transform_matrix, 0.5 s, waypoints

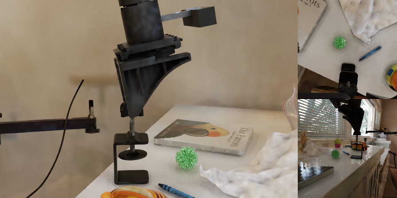R 389 100 125, 19 5 -98, 17 -99 -2, 72. Camera 421 -465 253, 0 98 -21, 100 0 0
matrix: 0.967 0.168 0.190 0.389 0.161 -0.986 0.050 0.100 0.196 -0.017 -0.980 0.125; gripper: 0.072

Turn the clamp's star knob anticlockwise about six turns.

matrix: 0.469 -0.872 0.143 0.397 -0.856 -0.488 -0.168 0.104 0.216 -0.043 -0.975 0.125
